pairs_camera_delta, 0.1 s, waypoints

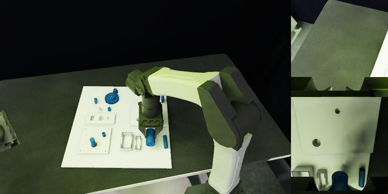R 17 138 736, 0 62 79, 100 1 -1, 30. L -393 138 597, -32 6 95, 87 -37 32, 29. Camera 703, 0 -65 -76

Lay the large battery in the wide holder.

R: position x=-45 y=-10 z=-14 rotation rx=-4.2 ry=-0.2 rz=+0.2 grip=-30 | L: position x=+1 y=+1 z=+0 rotation rx=-0.3 ry=+0.6 rz=+0.6 grip=+2
